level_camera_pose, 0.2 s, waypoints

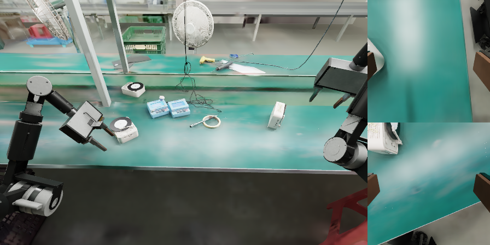R 531 390 541, 8 96 25, 89 4 -45, 74. L -316 548 483, 52 86 -5, -9 0 -100, 74. Base. Head 0 43. Camera 637, 0 68 74, 100 0 0
R633597385508596525589504455074 L421637371552586495491500400074 B500500500 E500500

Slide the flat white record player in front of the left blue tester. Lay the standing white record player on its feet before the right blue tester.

B509504499 E500499
